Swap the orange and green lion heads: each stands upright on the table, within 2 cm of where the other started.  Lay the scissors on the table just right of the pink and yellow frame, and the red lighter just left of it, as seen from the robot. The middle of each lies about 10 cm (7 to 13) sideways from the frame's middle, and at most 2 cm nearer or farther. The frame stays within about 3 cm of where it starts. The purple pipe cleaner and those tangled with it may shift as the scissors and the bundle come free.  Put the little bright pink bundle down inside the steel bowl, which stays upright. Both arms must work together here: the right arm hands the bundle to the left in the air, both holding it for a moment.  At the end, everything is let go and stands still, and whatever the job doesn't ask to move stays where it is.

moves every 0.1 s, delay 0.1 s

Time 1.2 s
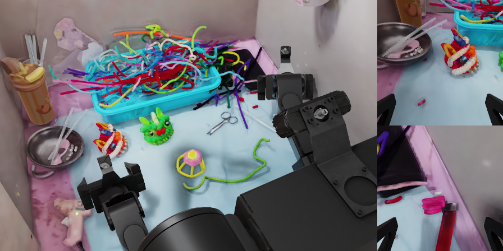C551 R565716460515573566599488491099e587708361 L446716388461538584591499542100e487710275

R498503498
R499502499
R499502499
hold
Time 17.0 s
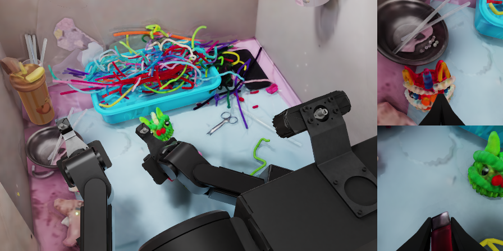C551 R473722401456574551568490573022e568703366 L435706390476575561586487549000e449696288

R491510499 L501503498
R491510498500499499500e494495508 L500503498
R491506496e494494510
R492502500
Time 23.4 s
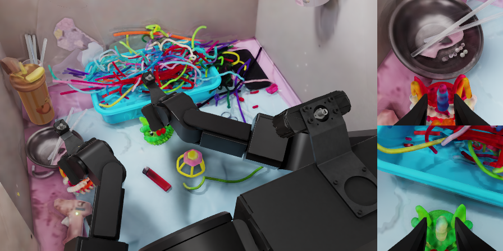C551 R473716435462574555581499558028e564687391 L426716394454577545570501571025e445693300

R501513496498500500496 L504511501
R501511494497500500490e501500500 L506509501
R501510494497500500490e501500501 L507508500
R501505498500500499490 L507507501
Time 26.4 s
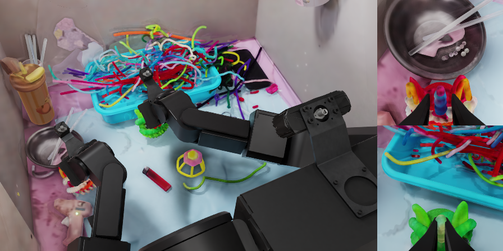C551 R471709433459571558582500558007e563684394 L427718395455577545570500571024e447694300

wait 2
R491500496500495501500 L499501500500500500495
R483501493501490501500 L500502500500500500495
R477504492500487501500 L499502500500500500490
R473505492501485501500 L499502499500500500491
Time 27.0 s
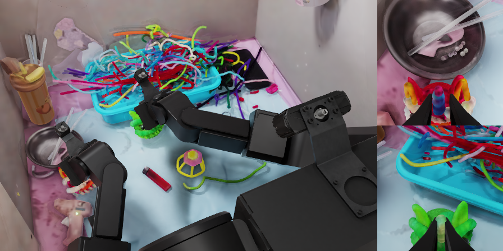C551 R465708431450568553573501569007e563683395 L427718395454577545570500571016e447695300

R476507494500485499500 L499502499500500500492
R477507492498484498500 L500503499500500499495
R479505494499485497500 L500502499499500499495
R482505495499485496500 L500502499499500500495
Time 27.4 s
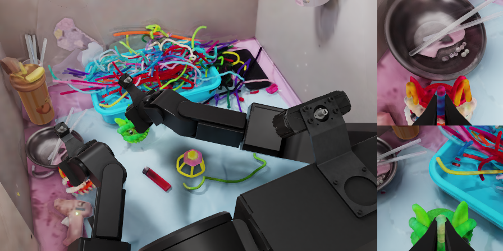C551 R456710428439569540554499584007e561679397 L427718395454577545570500571007e447695300

R484506494498486496500 L500502500499500500495
R487506496498488496500 L500502500499501500495
R487506496498488497500 L501502500499501500505
R487505496498489497500 L500502500
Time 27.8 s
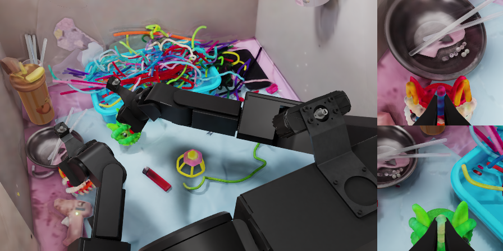C551 R450711425435572525535498594007e558673401 L427718395454577545570500571007e447695300

R488506497498490497500 L502496499501500501500
R487505496498489497500e484479506 L503489498502500502500
R489507496498489497500e484479505 L507483498502501503500
R490507498500490496500 L508477500504502504500
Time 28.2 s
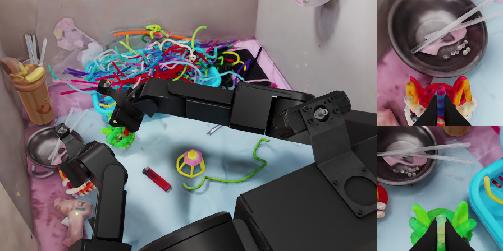C551 R446711423434574512517499599007e554667403 L428718393454577544569501572007e448695299

R492511496498492497500 L507471502505502504500
R492512494498493498500 L506465503506502505500
R494513496498495498500 L503468507507502504500
R496513497499496499500 L499475507506502504500
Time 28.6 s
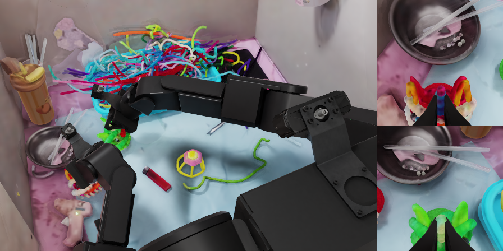C551 R444715422435575504505499600007e550662404 L432714392454576545570500571007e448695299

R497513498 L496481506504501503500
R499514498 L495481506504501503500
R499509498 L495481506505501504500
R498504496 L495481506504501504500
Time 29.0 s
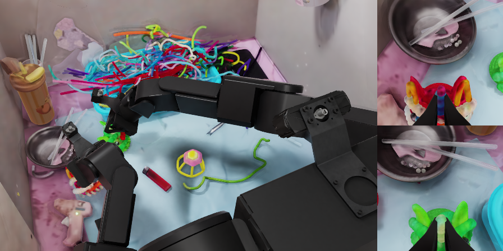C551 R443718422434575503503499600007e548661403 L433713392454576546570500571007e448695299

R498502496 L495485504503500503500
R498502496 L494487505503500502500
R497502496 L497490504e493495503
R498502496 L498495501
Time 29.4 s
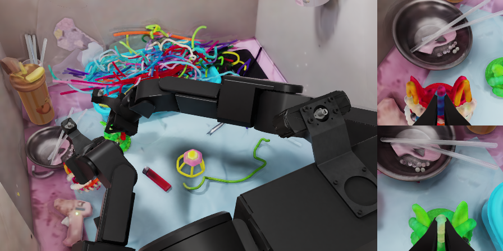C551 R443718422435576503503499600007e548661403 L431710393452573548570499571007e447694299

R498502496499500500514
R498502496499500500511
R499502498499500500506
R500502499
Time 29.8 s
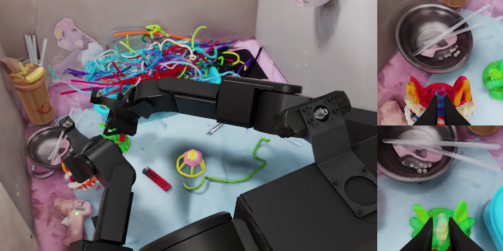C551 R443718421435576502503500600018e547661403 L431709393452573548570500571007e446694299

R501502500
hold
R501496500500501502500
R500490501500501503500
R500483498500499505500e510497507
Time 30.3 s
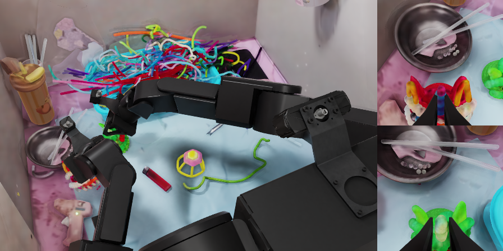C551 R441716421433575503503499600018e547661403 L431709393452573548570500571007e446694299

R502482501499500504500
R507486506502499501500
R505486508
R503485506501500503514
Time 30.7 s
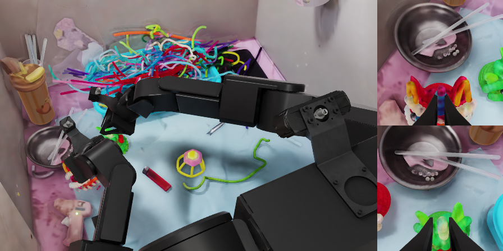C551 R442712419431573501503501600018e549661404 L431709393452573548570499571007e446694299

R503486506501500502514
R504487507501501502508
R503486508 Le495496502
R503485507 Le494495502
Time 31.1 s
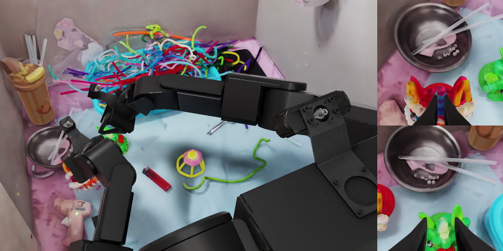C551 R441710418430572501503501600031e550661405 L432710393453574548570498571007e445693299

R503487508 L497498499
R503490508 L496499498
R504493508 L498500499
R505494508
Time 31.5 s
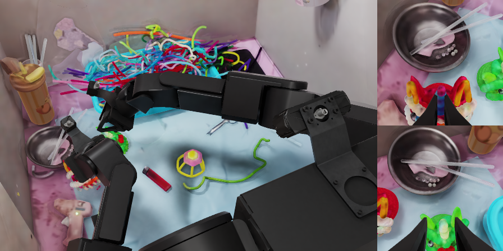C551 R441708418430571501503501600031e551660405 L432709393452573549571499571007e444693299

R505494508
R504495508
R503496506
R501497502
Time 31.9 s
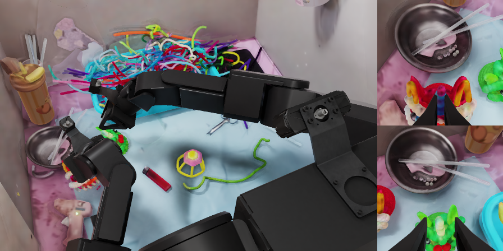C551 R442707420430571502503500600031e551660406 L431709393452573548570499571007e444693299

R500498501
hold
hold
hold
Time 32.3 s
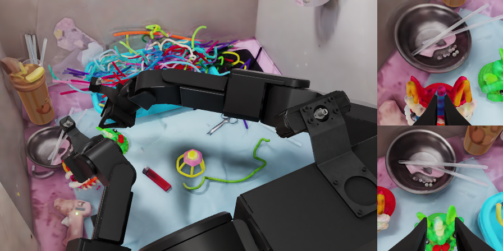C551 R442706420429571502503500600031e552660406 L431709393452573548570499571007e444692299

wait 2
R508502504500505500510
R515503507500509501510
R523504504501512503505
R528513499500514502500
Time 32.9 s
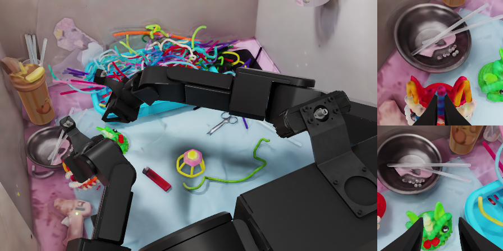C551 R447704427430569515519498598040e557663407 L431709393452573548571499571007e444692299

R527512493499514503500
R525506497501515503500
R525503498501514503500
R526506498501515503500
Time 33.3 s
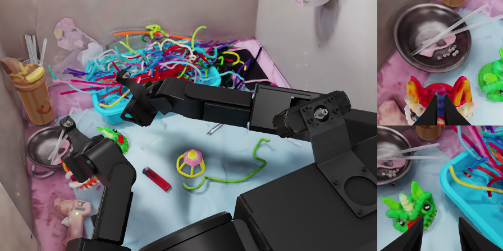C551 R459707430434567533542497591040e567673404 L431709393452573548571499571007e444692299

R528508500500516503500
R527510498500515503500 Le495496501
R527508501501515503500 Le494495501
R527508501500516503500
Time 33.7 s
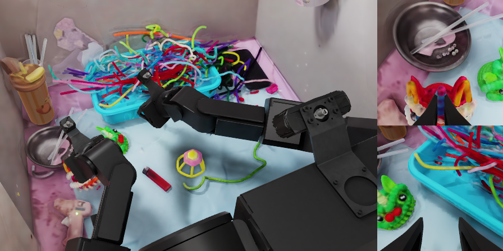C551 R471709434442563551564497576040e574680400 L431709393452573548571499571007e443692300

R528509502500516502500e510522481 L511494508500501501500
R527509501500516502500e509522481 L522490515500502500500
R523510500499514503500 L530485524502504500500
R516507497499510503500 L537485527503505499500
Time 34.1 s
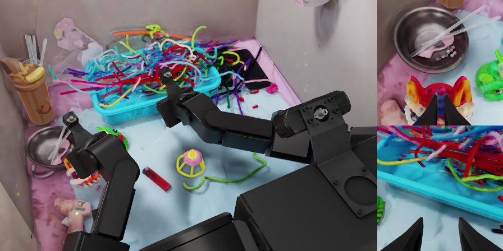C551 R483711439455561565581498558040e577686396 L435705396450572548571502570007e443690305

R515505498500510502500 L539488526501505498500
R508505496500506501500 L524492516501503499500
R507507495499506501500 L523495519501503499500
R513507497500510502500 L527499522500503498500
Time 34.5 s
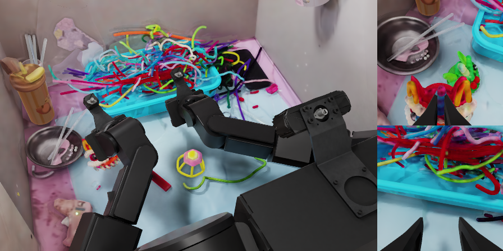C551 R489711441463559572588499547040e579689393 L444701403453572551574501567007e446690314

R515508498500511502500 L534498530500504498500
R515510496499511502500 L533501532499504498500
R514508497499511502500 L529507531498503498500
R510508496499509502500 L525509526498503498500
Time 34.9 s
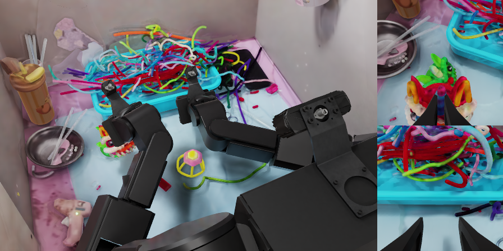C551 R499712445475556579596501529040e580691391 L454700414457573553577500563007e451690324

R515509498499512502500 L526509526498503498500
R524512501499516502500 L525510527498503498500e515494527
R527514503498515502500e499513483 L525509526498503498500e514494525
R528515503497514501500e501512484 L520507520498502499500
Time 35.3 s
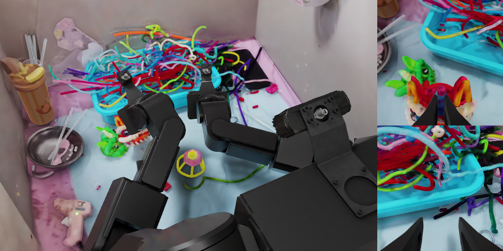C551 R509712449490554584599504510040e580693389 L462702423459574554580500560007e456689332

R522514501496512501500 L515507514
R521512502496510500500 L515508511498502498500
R525511504497511501500 L515507511499502498500
R527510507498511500500e502509487 L514506511
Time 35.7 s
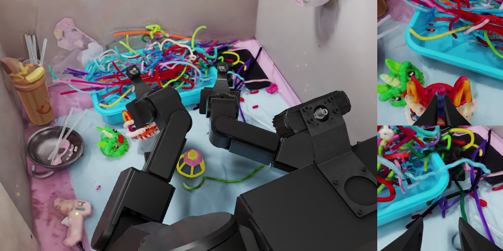C551 R520714453503557582599507492040e582695386 L465704427460575553581500559007e459688336

R530513506496512499500e502511485 L514508510498501498500
R533519504495513500500 L513510510498502498500
R515515499497507500500 L510507507
R512512498497506500500 L511508506
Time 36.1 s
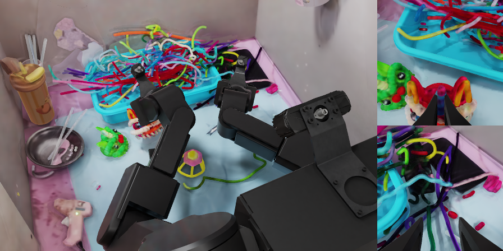C551 R533715458516557581597506477040e584696385 L467706430462576553581501558007e462688338

R516512500496508501500 L512509508
R519511502497508500500e496508486 L515512509499501497500e507497509
R517510503497507500500e494509485 L514512508498501497500e506497509
R511515496495506502500 L509510507
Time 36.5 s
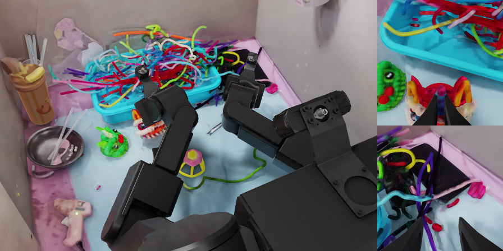C551 R542714462525557578593507465040e584697384 L470710432464577553582500557007e464688340

R505517493495504501500 L510510507
R506514495497504500500 L511513506
R506513496497504500500 L510515504
R505512496497504500500e492506488 L509518501498501498500
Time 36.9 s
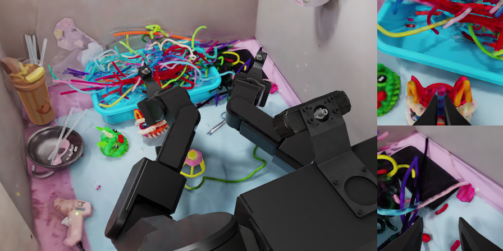C551 R546717463529559575591507460040e583698382 L471712435462576554582501557007e465688341

R505510497497503500500e491506488 L509519500498501498500
R504512495496504501500 L509521498498500497500
R505514494496504500500 L510522497497499497500
R506512496497504500500 L509515497497499498500
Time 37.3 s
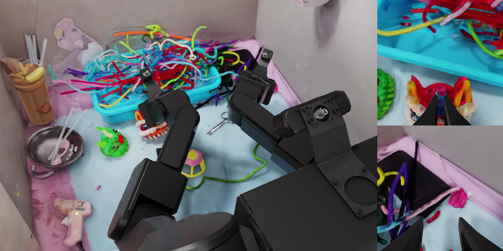C551 R551717465533561572589507454040e583698381 L471716436463576554583501556007e466689341

R505509498498503500500 L508509497
R505509498498503500500e492504492 L508506498
R504509498497503500500e491504491 L508506499
R500509495497503501500 L508506499
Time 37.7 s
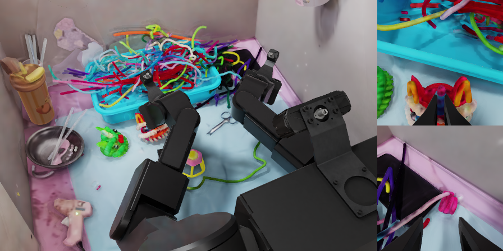C551 R556718466537561570586506449040e583699381 L471717436463577553583501556007e467689341

R497509495497501501500 L508506498
R498508496498501501500 L508506498e500499501
R500507498498502500500 L507505498e499498501
R498507497 L504503500
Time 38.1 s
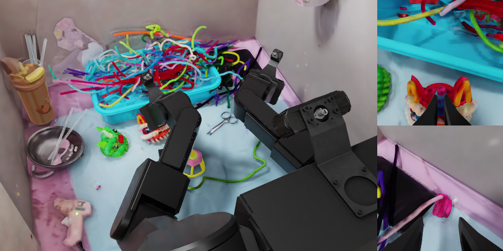C551 R558719466539562568584506447040e582699380 L472718435464577553582500557007e467689341

R496505497 L501502499500501499514
R495503497e492502495 L500502499500500499512
R494503497e492502495 L499502499500500500507
R492505495
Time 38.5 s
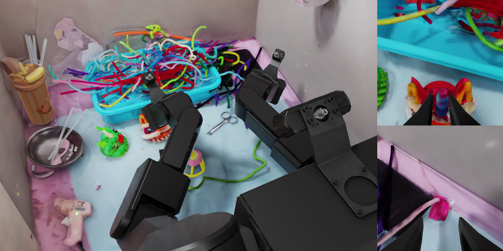C551 R559719467540562568584506445040e581699380 L473718436465577553583500556018e467689342

R489506494 L499501499
R493505496
R497503497
R499502498
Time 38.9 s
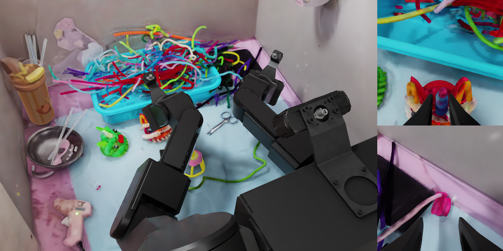C551 R557720466539563567584506446040e580699379 L474718436465577553583500556018e467689342

hold
hold
hold
hold
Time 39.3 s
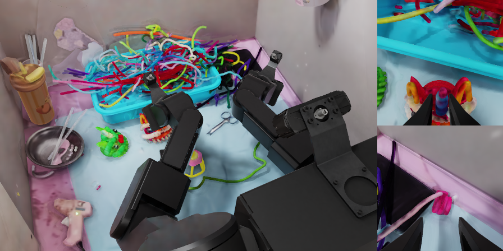C551 R557720466539563567584506446040e579699379 L474718436465577553583500556018e467689342

hold
R502505503499504500500 L500495500501500501500
R502511506498507501500 L500490500503500502500
R500516508495509503500 L499479501504500503500
R501510510496509502500 L498474501504500503500
R502506507497505502500 L496478502504500503500
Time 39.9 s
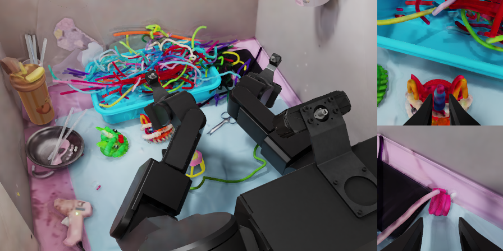C551 R558725468545565561578505438040e575697381 L476715435464576554583499556018e467689342

R502508504497505502500 L492476503504500503515
R503509504497506501500 L492476503503500502515
R500507505497505502500 L491476504504499503508
R498502506498503502500 L492480505503499503500
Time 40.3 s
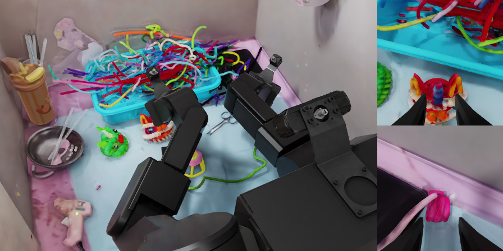C551 R558729469548568556574503433040e571695383 L475710435463575555583499556032e466688342

R503503504 L493486504
R504504504 L492488503503500502500
R505503503 L492490503503500502500
R507502503 L492491502
